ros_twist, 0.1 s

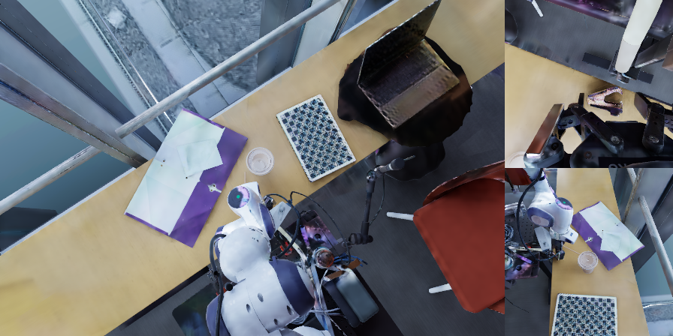R 412 -122 25, -28 -12 -95, -38 92 0, 78. Camera 425 -52 1430, 12 -10 -99, -54 -84 1

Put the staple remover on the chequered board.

twist: {linear: {x: 0.000, y: 0.000, z: 0.000}, angular: {x: 0.00, y: 0.00, z: 0.00}}
gripper: {position: 0.078}
